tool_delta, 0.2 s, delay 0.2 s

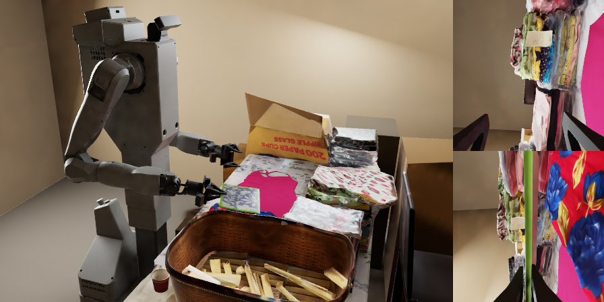R -11 749 1548, 98 17 -6, -17 99 1, 7. L 60 740 1914, 73 2 -68, -8 99 -5, 67. Camera 961, 0 34 94, 100 0 0

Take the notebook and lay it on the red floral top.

R547536472496521504493 L499497500501500500501
